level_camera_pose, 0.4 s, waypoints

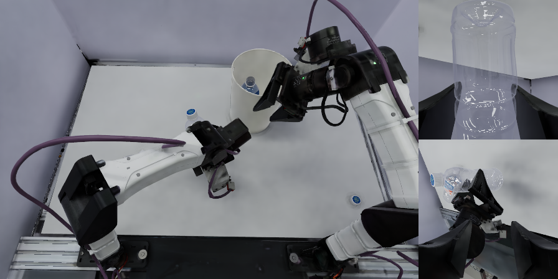R 145 494 341, -46 81 36, 82 54 -17, 51. L -21 657 340, -11 90 43, -90 10 -43, 62. Camera 799, 1 88 47, 100 -1 0
R536624335454581536582554483051 L495664335489590543410510457062

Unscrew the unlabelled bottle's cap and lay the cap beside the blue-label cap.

R531624325460587528567548444050 L494661323473577558404483477021
